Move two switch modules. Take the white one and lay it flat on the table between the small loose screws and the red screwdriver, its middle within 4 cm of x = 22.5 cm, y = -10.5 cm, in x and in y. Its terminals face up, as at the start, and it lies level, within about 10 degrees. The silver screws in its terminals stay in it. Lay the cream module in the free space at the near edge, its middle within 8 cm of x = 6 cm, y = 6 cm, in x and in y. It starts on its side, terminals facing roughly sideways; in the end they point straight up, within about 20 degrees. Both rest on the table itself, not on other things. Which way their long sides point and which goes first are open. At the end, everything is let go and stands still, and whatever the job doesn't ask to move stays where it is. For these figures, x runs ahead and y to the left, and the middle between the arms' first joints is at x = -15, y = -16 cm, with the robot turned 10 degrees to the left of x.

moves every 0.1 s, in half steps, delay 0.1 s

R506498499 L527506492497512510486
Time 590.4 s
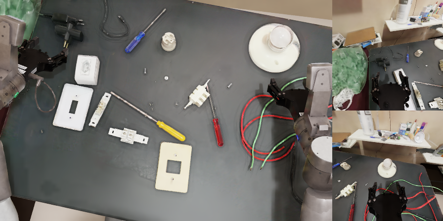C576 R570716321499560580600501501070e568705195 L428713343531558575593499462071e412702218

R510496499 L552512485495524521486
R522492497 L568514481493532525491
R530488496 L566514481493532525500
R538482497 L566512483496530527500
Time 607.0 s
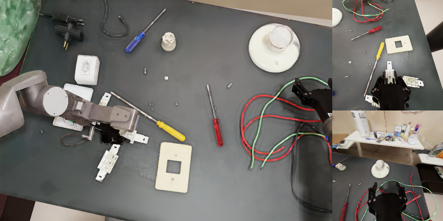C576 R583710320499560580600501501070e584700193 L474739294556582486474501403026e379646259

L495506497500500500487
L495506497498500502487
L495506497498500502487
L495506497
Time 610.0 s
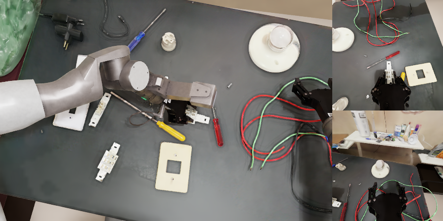C576 R583710320499560580600501501070e584700193 L514738306555582485474500403026e407657282

L504512501
L504512499e501516496
L502508500e499514494
L502506498
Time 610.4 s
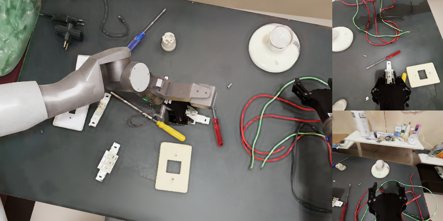C576 R583710320499560580600501501070e584700193 L515739306556582485474500403026e407658281

L500506498
L498506498
L498506498
L498506498
L498506498
L498504498
L498504498
L498504498500500500520
L498504498500500500520
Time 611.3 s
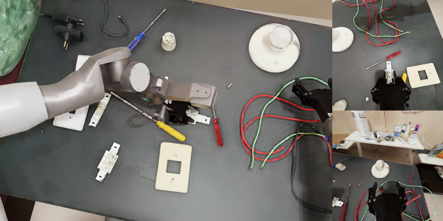C576 R583710320499560580600501501070e584700193 L515739306556582485474501403029e407659281

L498498498500500500516
L502486500
L502472502
L504464501
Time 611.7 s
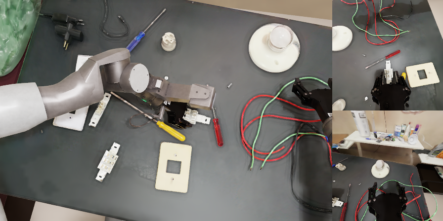C576 R583710320499560580600501501070e584700193 L514738305555582485474500403044e406658281

L499448506
L493436505
L481420511
L473412512
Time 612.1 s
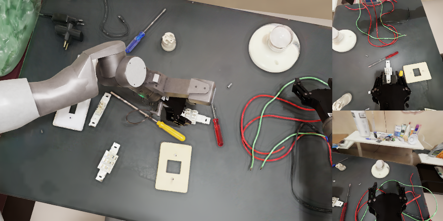C576 R583710320499560580600501501070e584700193 L511728305555582484474499403044e404654281

L486440512
L499474508e494500497
L502494498e500508498
L504494497
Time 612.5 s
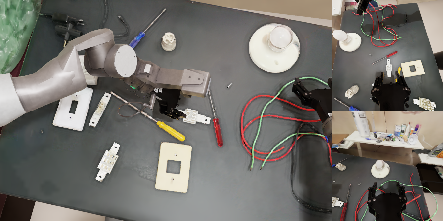C576 R583710320499560580600501501070e584700193 L509721307555582485474500403044e400651280

L502494500
L502494500
L502496500
hold
hold
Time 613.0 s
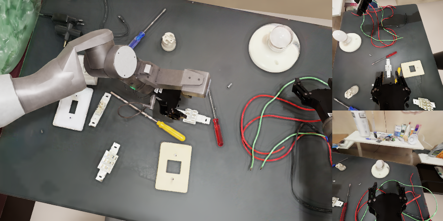C576 R583710320499560580600501501070e584700193 L509721307556582485474500403044e400651279

hold
hold
hold
hold
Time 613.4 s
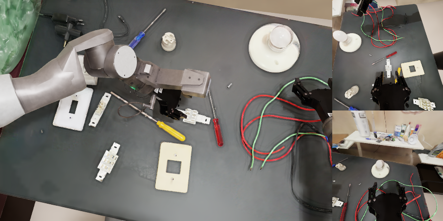C576 R583710320499560580600501501070e584700193 L509720307556582485474500403044e400651279

hold
hold
hold
hold
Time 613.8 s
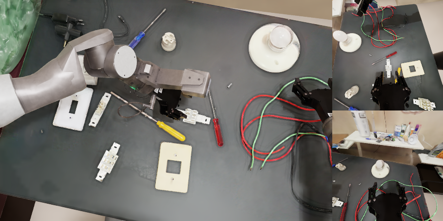C576 R583710320499560580600501501070e584700193 L509720307556582485474500403044e400651279

hold
hold
hold
hold
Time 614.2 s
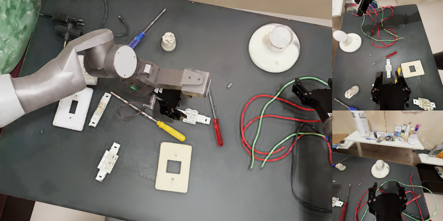C576 R583710320499560580600501501070e584700193 L509720307556582485474500403044e400651279

done
